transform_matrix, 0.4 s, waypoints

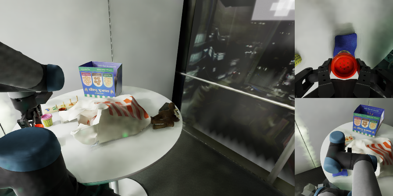R 234 -133 90, 0 -1 -100, -61 79 -1, 47. Camera -356 137 474, 34 -84 -43, -92 -39 3
matrix: -0.789 -0.614 -0.001 0.234 -0.614 0.789 -0.008 -0.133 0.005 -0.006 -1.000 0.090; gripper: 0.047

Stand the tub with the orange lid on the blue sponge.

matrix: -0.790 -0.614 0.000 0.232 -0.614 0.790 -0.008 -0.132 0.005 -0.006 -1.000 0.079; gripper: 0.008
